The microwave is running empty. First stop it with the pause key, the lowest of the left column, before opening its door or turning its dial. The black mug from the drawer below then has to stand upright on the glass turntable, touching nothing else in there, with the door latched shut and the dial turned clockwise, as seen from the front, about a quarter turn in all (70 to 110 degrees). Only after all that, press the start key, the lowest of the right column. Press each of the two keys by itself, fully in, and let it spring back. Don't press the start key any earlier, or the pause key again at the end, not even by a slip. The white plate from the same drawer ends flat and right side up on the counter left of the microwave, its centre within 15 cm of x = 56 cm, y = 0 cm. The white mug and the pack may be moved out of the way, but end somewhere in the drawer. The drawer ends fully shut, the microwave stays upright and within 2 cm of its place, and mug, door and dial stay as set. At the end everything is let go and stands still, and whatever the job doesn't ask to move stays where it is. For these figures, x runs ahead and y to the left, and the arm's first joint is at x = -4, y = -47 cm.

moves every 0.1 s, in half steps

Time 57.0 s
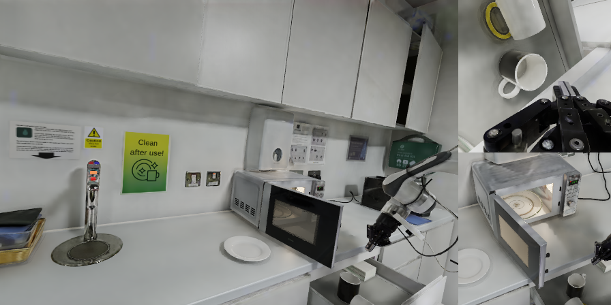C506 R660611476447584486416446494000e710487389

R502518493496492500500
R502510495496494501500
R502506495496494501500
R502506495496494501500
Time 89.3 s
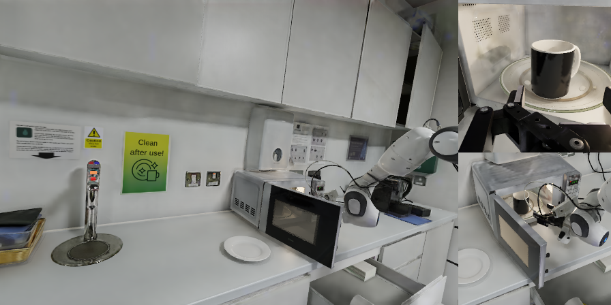C506 R599587533424514564564500577088e677491420

hold
hold
R498480477500494496460
R495460455500486489460
R493422415501474480460
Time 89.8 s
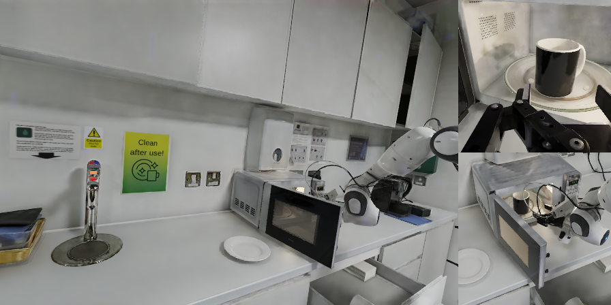C506 R598586530422517560560498580070e679490418

R493384383501466474460
R498354355501462470460
R503344336501460470460
R505348324503458469460
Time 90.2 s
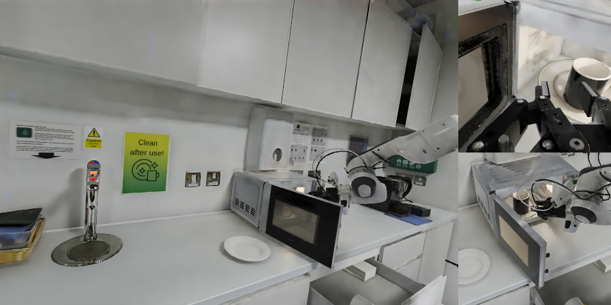C506 R594568515415531542541490590034e691486403

R504358321503458469462
R492380319506462466471
R481400317510468464480
R463426315514474463489
